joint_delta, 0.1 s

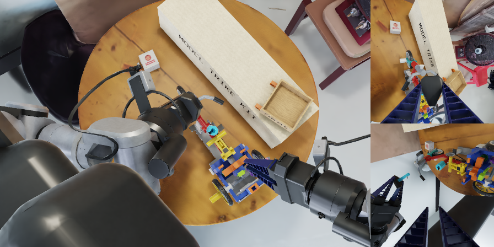R joints -74 -55 97 -72 17 -58 80, 316 -70 316, -23 79 -58, -14 -61 -78, 21. L joints -10 13 -46 -135 -27 109 -26, 308 117 326, 57 22 -79, 81 -28 51, 36. Camera 166 -33 1312, 11 12 -99, 74 -67 0

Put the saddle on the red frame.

R502500496500504500502501 L476506474524505498558465
